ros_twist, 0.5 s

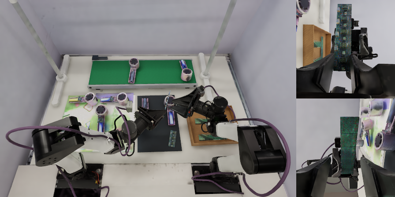R 272 -118 169, 47 88 -7, -2 -6 -100, 54. L 227 -56 164, 78 -63 -5, 2 -6 100, 27. Camera -113 9 851, 52 0 -86, 2 -100 2

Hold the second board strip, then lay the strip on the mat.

right_twist: {linear: {x: 0.011, y: 0.003, z: 0.005}, angular: {x: -0.73, y: 0.07, z: -0.07}}
right_gripper: {position: 0.054}
left_twist: {linear: {x: -0.021, y: 0.014, z: -0.037}, angular: {x: 0.70, y: -0.23, z: 0.05}}
left_gripper: {position: 0.000}
